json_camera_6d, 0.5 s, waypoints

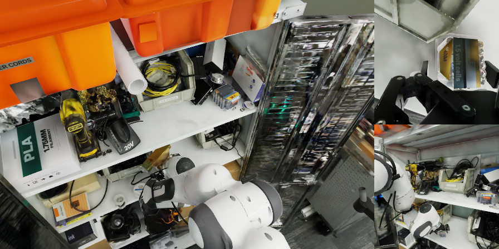R -98 193 1299, -27 15 95, 65 -70 29, 78. Camera 1150, 1 -63 -78
{"arm": {"position": [-0.098, 0.193, 1.299], "rotation": [-0.711, -0.696, -0.098, 0.648, -0.703, 0.293], "gripper": 0.078}}

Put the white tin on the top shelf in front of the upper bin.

{"arm": {"position": [-0.095, 0.181, 1.294], "rotation": [-0.702, -0.703, -0.114, 0.661, -0.703, 0.261], "gripper": 0.079}}
